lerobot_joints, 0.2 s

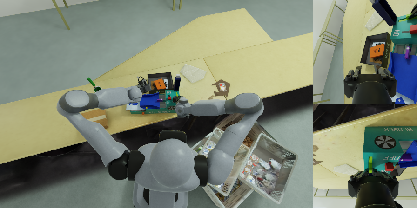R joints 51 61 -100 116 -41 -13 -57, 556 -75 154, 71 7 -71, -10 100 0, 12. L joints 110 49 -62 -112 -80 25 -18, 610 160 221, 73 -17 -66, -67 -38 -64, 45. Camera -95 41 1249, 46 3 -89, 6 -100 0
{"right_j1.pos": 51.1, "right_j2.pos": 60.6, "right_j3.pos": -100.0, "right_j4.pos": 115.5, "right_j5.pos": -40.7, "right_j6.pos": -12.9, "right_j7.pos": -56.8, "right_grip.pos": 14, "left_j1.pos": 109.9, "left_j2.pos": 49.4, "left_j3.pos": -61.9, "left_j4.pos": -112.0, "left_j5.pos": -79.6, "left_j6.pos": 25.4, "left_j7.pos": -17.7, "left_grip.pos": 50}

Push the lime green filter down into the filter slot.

{"right_j1.pos": 50.8, "right_j2.pos": 60.6, "right_j3.pos": -100.3, "right_j4.pos": 115.6, "right_j5.pos": -41.0, "right_j6.pos": -13.2, "right_j7.pos": -56.7, "right_grip.pos": 34, "left_j1.pos": 103.2, "left_j2.pos": 40.2, "left_j3.pos": -53.7, "left_j4.pos": -117.6, "left_j5.pos": -72.1, "left_j6.pos": 24.2, "left_j7.pos": -14.6, "left_grip.pos": 52}
